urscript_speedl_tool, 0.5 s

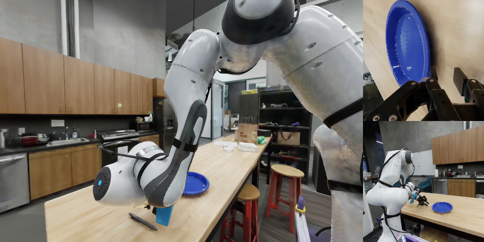R -34 354 510, 43 56 70, -28 82 -49, 30. Camera 393, 0 6 100, 100 -2 0

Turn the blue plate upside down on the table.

speedl(in_tool([-0.001, -0.001, 0.001, 0.00, 0.01, 0.00]), a=5)
rq_move(166)
